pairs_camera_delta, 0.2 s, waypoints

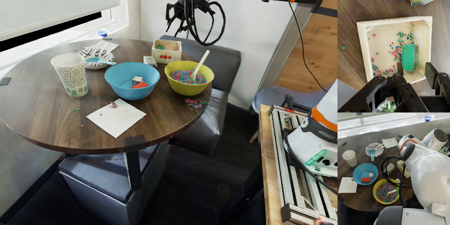R 14 -358 778, -47 65 60, -88 -43 -22, 37. Camera 359, 9 -75 -65

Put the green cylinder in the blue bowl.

position x=-10 y=-4 z=+30 rotation rx=+1.0 ry=-2.0 rz=+0.2 grip=-1
